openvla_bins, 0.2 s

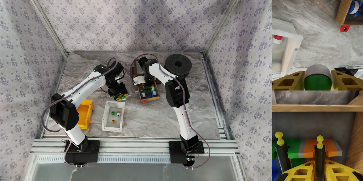R 76 -40 1069, -4 43 90, -20 -89 41, 10. L -73 39 877, 39 55 74, 88 -46 -12, 29. Camera 952, 0 -49 -87

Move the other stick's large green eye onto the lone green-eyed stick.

128 128 128 128 128 128 0 128 128 128 128 127 128 51
